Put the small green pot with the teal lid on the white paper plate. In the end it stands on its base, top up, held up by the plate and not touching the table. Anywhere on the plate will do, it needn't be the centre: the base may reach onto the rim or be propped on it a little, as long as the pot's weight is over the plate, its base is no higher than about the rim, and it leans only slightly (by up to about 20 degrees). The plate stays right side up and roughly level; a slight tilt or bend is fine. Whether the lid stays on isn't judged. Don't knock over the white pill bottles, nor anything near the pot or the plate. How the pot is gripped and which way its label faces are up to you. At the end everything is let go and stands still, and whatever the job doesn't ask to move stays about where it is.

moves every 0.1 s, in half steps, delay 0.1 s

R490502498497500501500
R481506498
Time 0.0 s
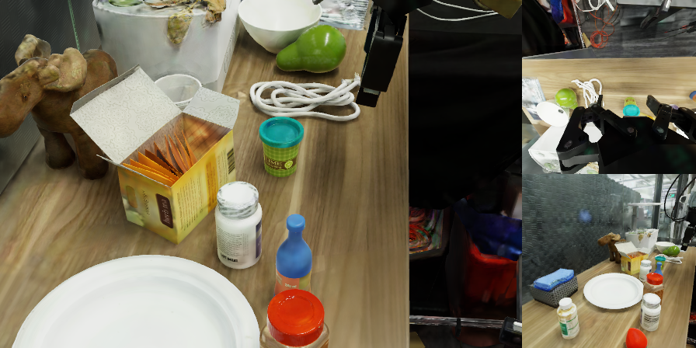C540 R529605410489598516480514403084e624494335

R454514494492498503500
R428520492488496503500
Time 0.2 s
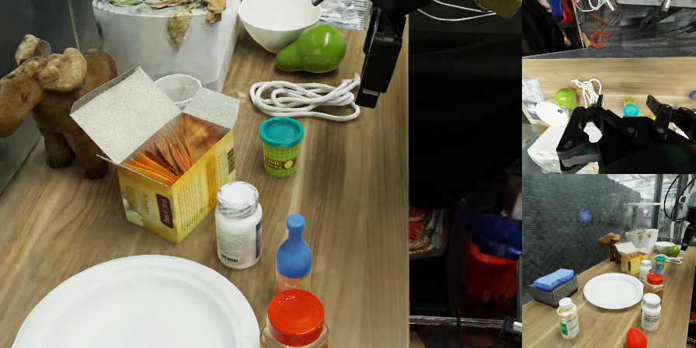C540 R528605409489598516480513403084e624494336

R401526495484494506500
R385530499482492505500
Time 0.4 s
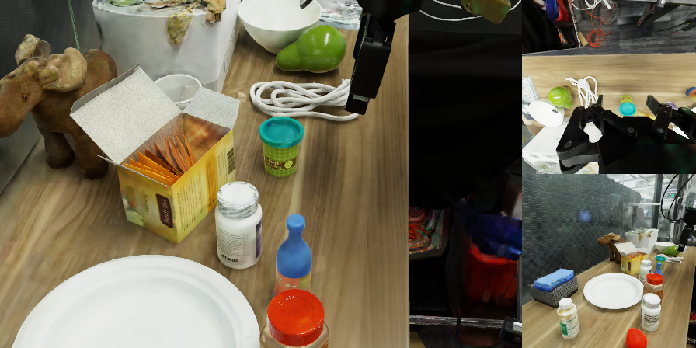C540 R523607407487598512481509402084e620494337

R391532506485494504500
R400530510488494503500
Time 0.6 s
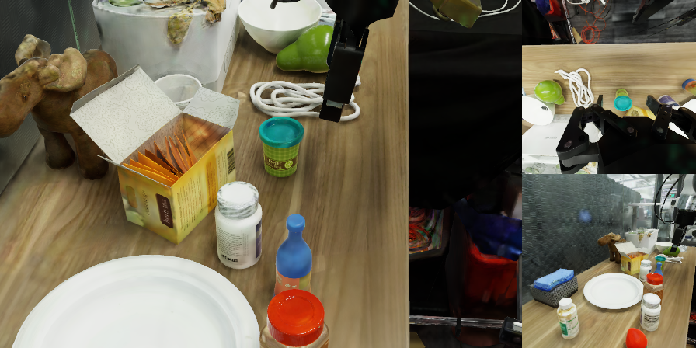C540 R517608405486599508482505402084e615494339

R423524512490494502500
R443516513495496502500
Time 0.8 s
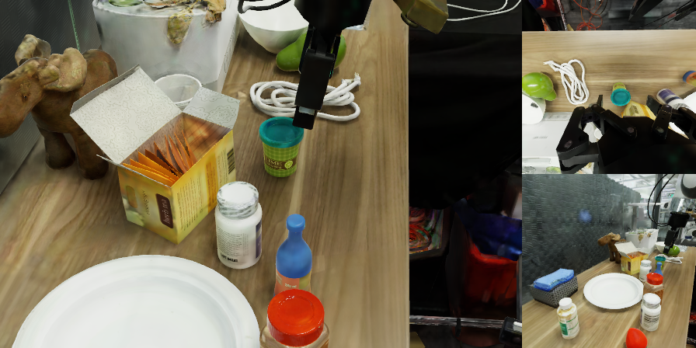C540 R511611405485599505483502402084e609495342

R463506513
R477500511
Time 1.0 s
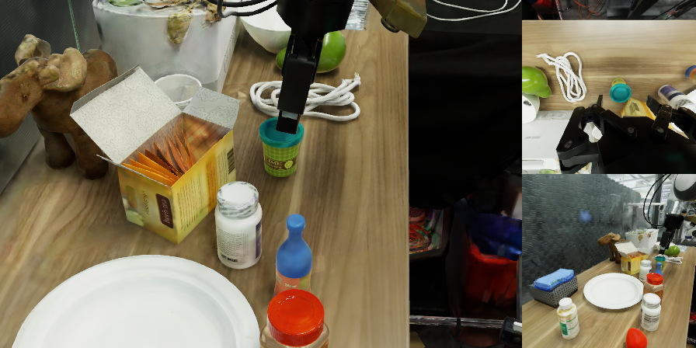C540 R507612405485599504483501401084e605495343

R485496508
R488496507
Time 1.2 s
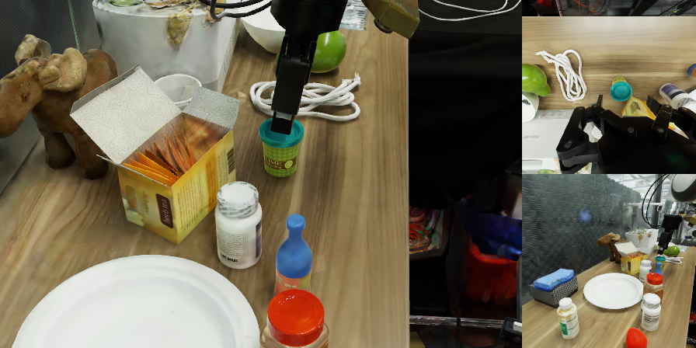C540 R506612406486599504483501401084e604496343

R488496506
R488496506
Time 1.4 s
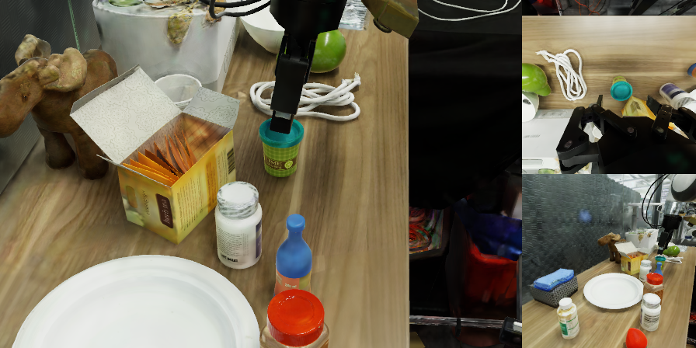C540 R506612406485599504483501401084e604496343

R491498505
R494500504
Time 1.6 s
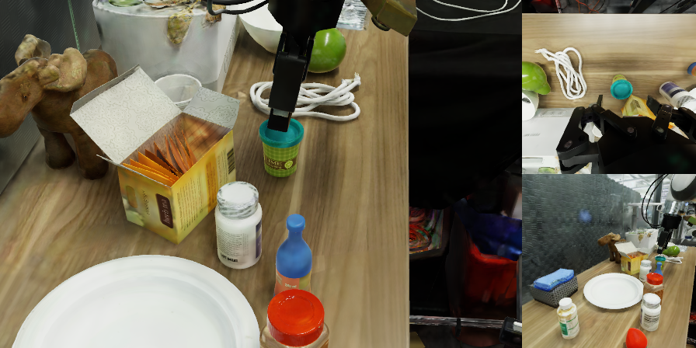C540 R505612406484599503484501401084e603496343

hold
hold
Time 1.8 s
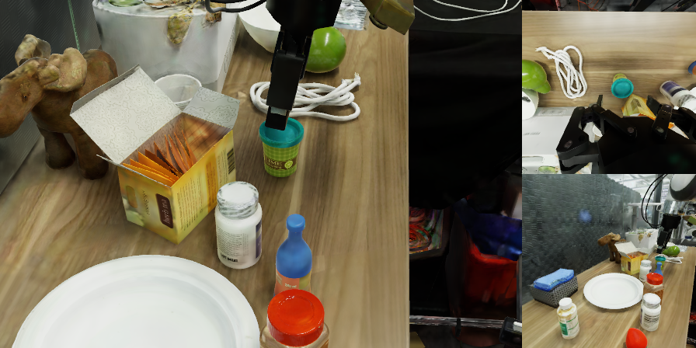C540 R505612407484599503484501401084e603496344

hold
hold
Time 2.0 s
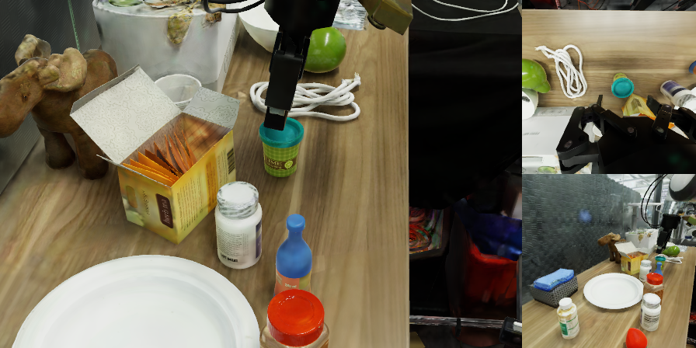C540 R504612407484599503484501401084e602496344

R504498497
R504498497
R504498497
R503498499
hold
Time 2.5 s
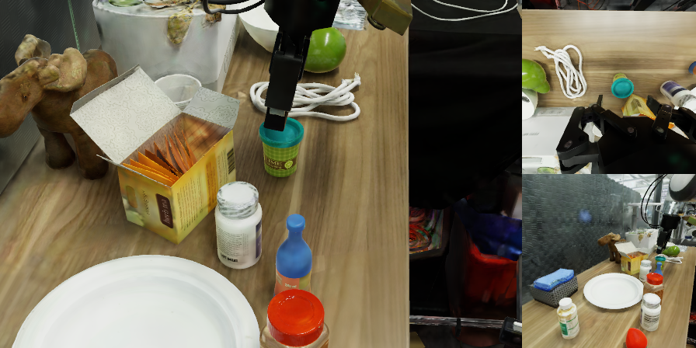C540 R505612407485599503484500401084e602496344

hold
R503508499
R503518499
R503542499
R503562499
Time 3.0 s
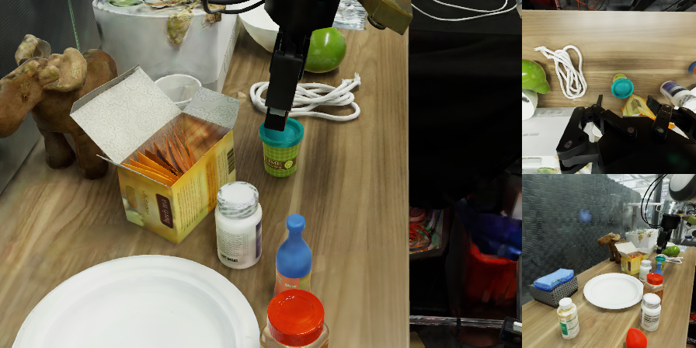C540 R505613407485599502484500401084e602496344

R502570501
R498570504
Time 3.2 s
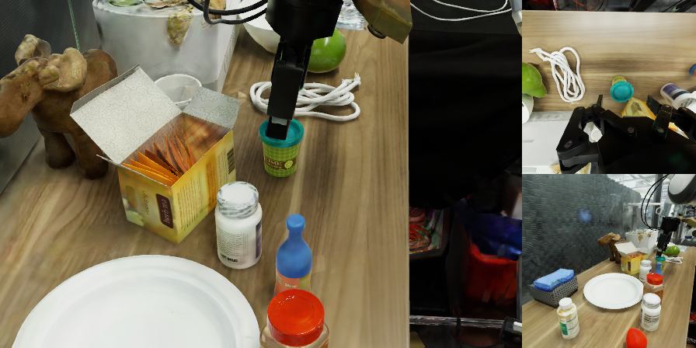C540 R505616406486599501484499401084e600497344

R497556505
R496542505
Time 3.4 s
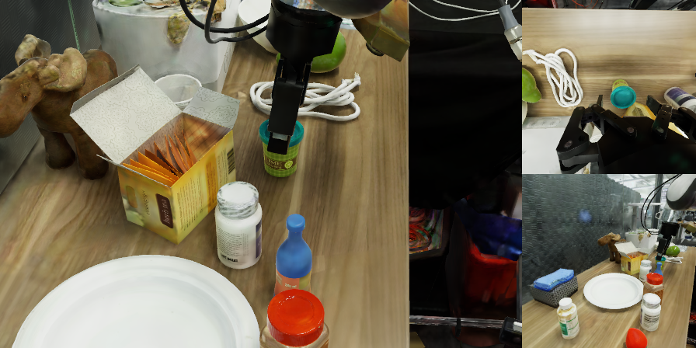C540 R506621406486599501484499401084e598497345

R496526505
R496514505
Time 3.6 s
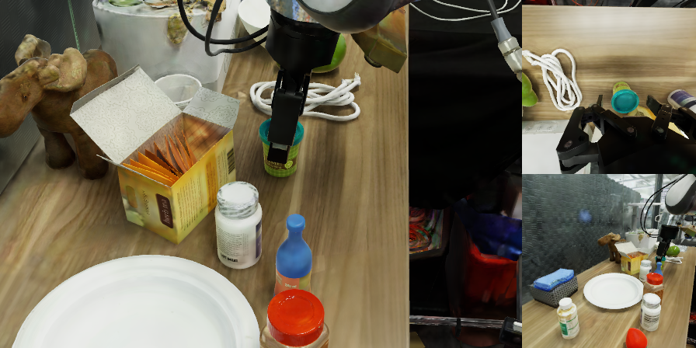C540 R506623406487599501484499401084e596498346

R496508503
R496506503
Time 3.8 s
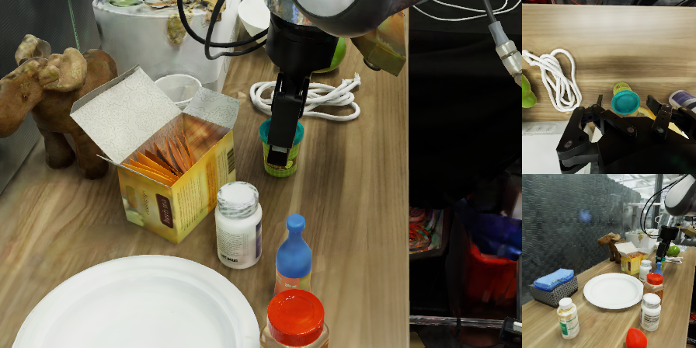C540 R506624406487599501484499401084e595498346

R496508503
R496508503
R497508501
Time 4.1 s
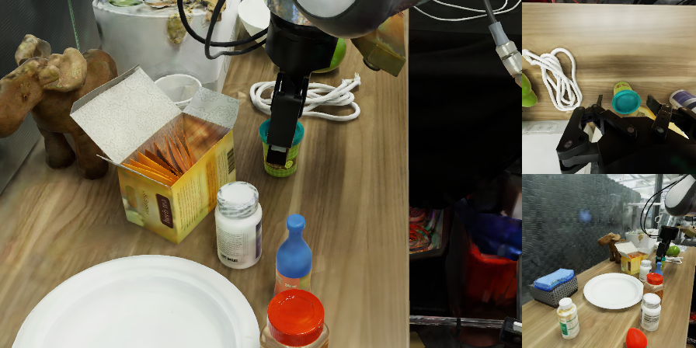C540 R505624407486599502484499401084e595498346

R498506499
R499504497
